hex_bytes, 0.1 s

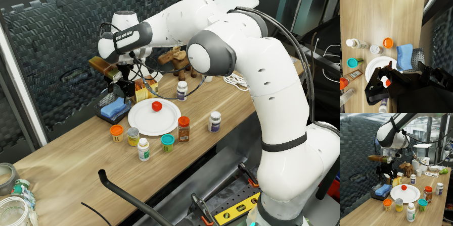R -200 870 951, -15 97 -17, -74 0 67, 82. Camera 995, 0 71 71, 100 0 0

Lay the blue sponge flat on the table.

80E80A81D7FD807812000
